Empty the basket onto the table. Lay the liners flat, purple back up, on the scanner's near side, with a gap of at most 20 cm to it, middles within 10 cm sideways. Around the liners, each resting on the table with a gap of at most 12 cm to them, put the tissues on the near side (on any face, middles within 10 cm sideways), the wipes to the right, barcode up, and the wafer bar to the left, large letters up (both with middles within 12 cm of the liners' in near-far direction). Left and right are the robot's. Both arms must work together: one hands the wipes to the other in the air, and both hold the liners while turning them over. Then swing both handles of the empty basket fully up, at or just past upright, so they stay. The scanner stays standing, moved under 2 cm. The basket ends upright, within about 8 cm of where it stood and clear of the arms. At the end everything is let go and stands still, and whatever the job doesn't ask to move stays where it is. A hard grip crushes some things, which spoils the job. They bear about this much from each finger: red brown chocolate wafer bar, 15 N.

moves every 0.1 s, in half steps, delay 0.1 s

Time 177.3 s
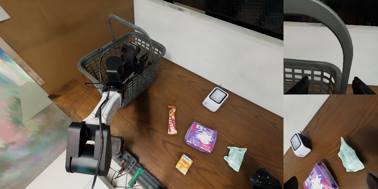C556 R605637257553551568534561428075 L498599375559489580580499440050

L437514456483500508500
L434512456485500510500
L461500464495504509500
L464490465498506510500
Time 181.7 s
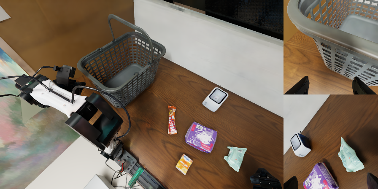C556 R605637257553551568534561428075 L426623350527552581595500469050

L503498503
hold
hold
hold
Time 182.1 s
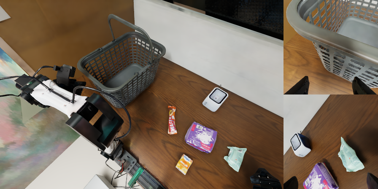C556 R605637257553551568534561428075 L427623351527550582595499469050

hold
L517502512
L536504525499502498500
L538500521
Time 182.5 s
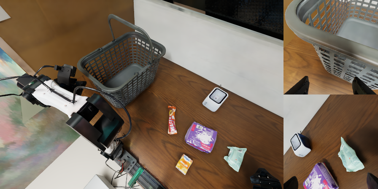C556 R605637257553551568534561428075 L429623353529549582594501466050

L523496512493496495500
L505492506493494498500
L506484508
L509472508
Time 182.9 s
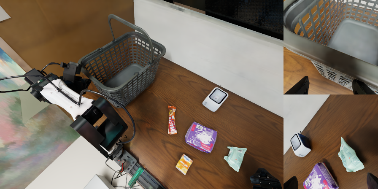C556 R605637257553551568534561428075 L432623355529551581595498468050

L509460511
L510442515
L511428517
L516414520
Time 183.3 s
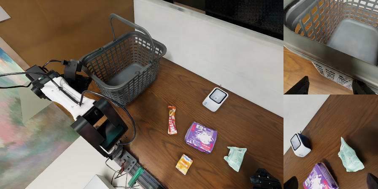C556 R605637257553551568534561428075 L434620356529552580595497468050

L518406522
L528396532
L533394541
L543402553
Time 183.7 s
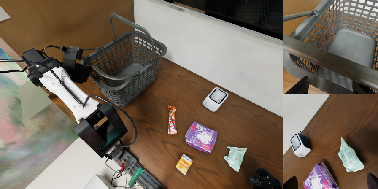C556 R605637257553551568534561428075 L440604362530550581594501465050

L544412562496492498500
L543436566493488495500
L536452564492486496500
L529462562493484498500
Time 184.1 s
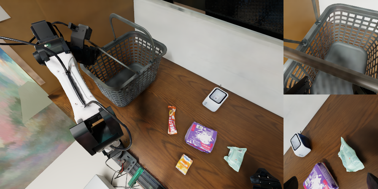C556 R605637257553551568534561428075 L451591372533549580592500462050

L527470566496484501500
L528474567497484503500
L530480566497486503500
L527486566497484503500
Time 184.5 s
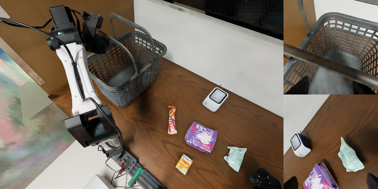C556 R605637257553551568534561428075 L461588382534550579592498462050

L525490567498484504500
L519494559500484503500
L510496551500486503500
L496494534501486504500
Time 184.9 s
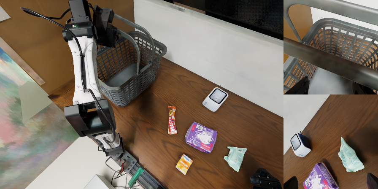C556 R605637257553551568534561428075 L469589390533552579593497463050

L485488523502488506500
L464482493504490505500
L446478471504492505500
L434476453504494505500
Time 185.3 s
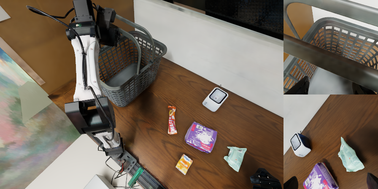C556 R605637257553551568534561428075 L466590390531553579594496466050

L429472437508496507500
L435468432509500508500
L441476429508502507500
L449484430506504508500
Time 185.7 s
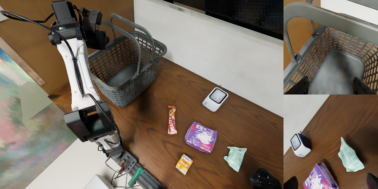C556 R605637257553551568534561428075 L455587380528552580595495469050

L454486427506506508500
L461486426506508508500
L495484430509512508500
L529482433512514508500
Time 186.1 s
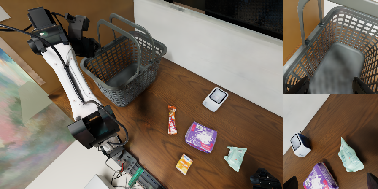C556 R605637257553551568534561428075 L448587368530552580595494469050

L549482433511514507500
L556488432509512505500
L555494441505510503500
L556500445504510502500
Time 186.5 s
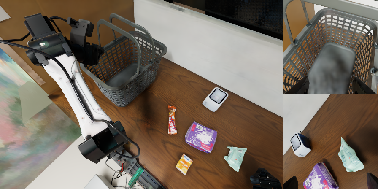C556 R605637257553551568534561428075 L458584357535548581592498462050

L558502448503510500500
L564504446501510502500
L563504447500508500500
L563502447500508500500
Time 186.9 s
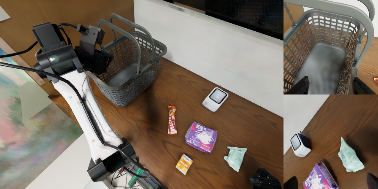C556 R605637257553551568534561428075 L468583349539545580590500456050

L558506448499506498500
L555508451497502497500
L551510452496500498500
L548508454496498498500
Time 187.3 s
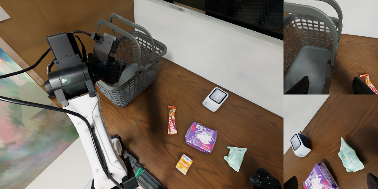C556 R605637257553551568534561428075 L483582337548541577585501447050

L540506460497496500500
L518510481494490499500
L507512487493484501500
L504512492493484501500
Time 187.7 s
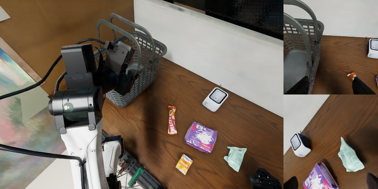C556 R605637257553551568534561428075 L493581329555540574580501440050

L501508492494482502500
L495506497497480503500
L490506503497478503500
L483506508500476503500
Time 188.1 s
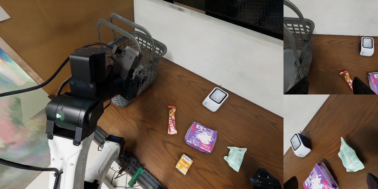C556 R605637257553551568534561428075 L498582325558540571578499437050

L483502511500478503500
L482502509500478503500
L485500510503480503500
L486498508503482503500
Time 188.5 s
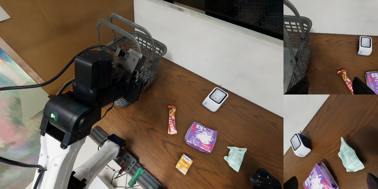C556 R605637257553551568534561428075 L500583323558541570578498437050

L480498513503480503500
L477498519503480503500
L478498518503482503500
L481498515503486503500
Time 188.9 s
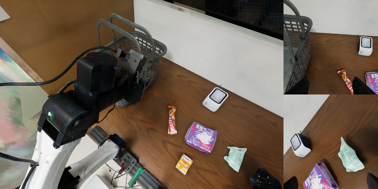C556 R605637257553551568534561428075 L499583323556541572580498439050

L483498514503486503500
L484498513503488503500
L488498510503490503500
L492498506503494503500
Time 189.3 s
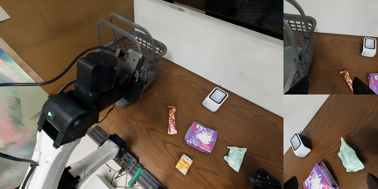C556 R605637257553551568534561428075 L498583324552541575582499443050

L495498504
hold
hold
hold
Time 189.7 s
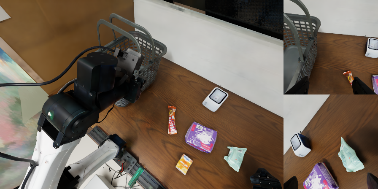C556 R605637257553551568534561428075 L497583325550541576583501445050

hold
hold
hold
hold
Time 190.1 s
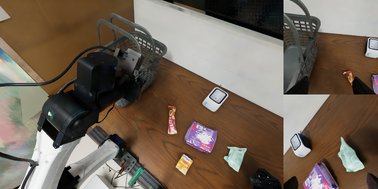C556 R605637257553551568534561428075 L497583325550541576583501445050

hold
hold
hold
hold
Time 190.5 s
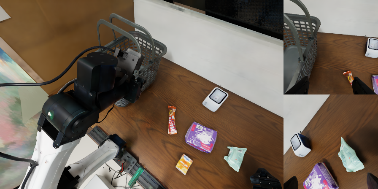C556 R605637257553551568534561428075 L497583325550541576583501444050

hold
hold
hold
hold
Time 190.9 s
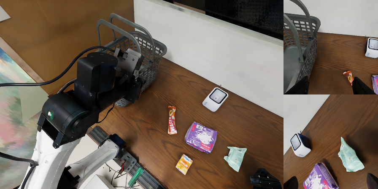C556 R605637257553551568534561428075 L497583325550541576583501444050

done
